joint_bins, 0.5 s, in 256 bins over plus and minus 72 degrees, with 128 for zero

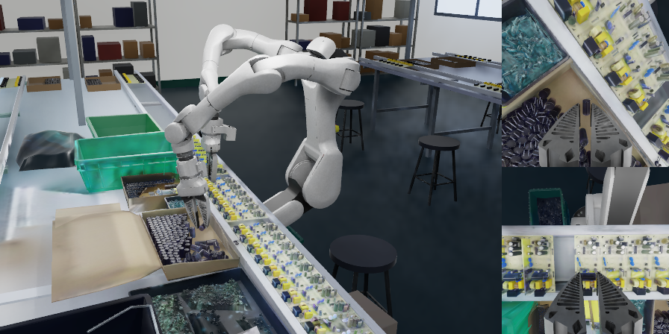R joints 31 -43 -133 -119 -9 18 56, 400 -123 78, 4 2 -100, -1 100 2, 34. L joints -22 8 152 -66 -44 -8 -62, 519 169 25, -16 13 -98, -77 60 20, 26. Camera 906 1753 826, -32 -88 -34, -94 34 0

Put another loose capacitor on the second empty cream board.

128 129 127 129 128 128 127 64 128 128 128 129 128 128 128 27
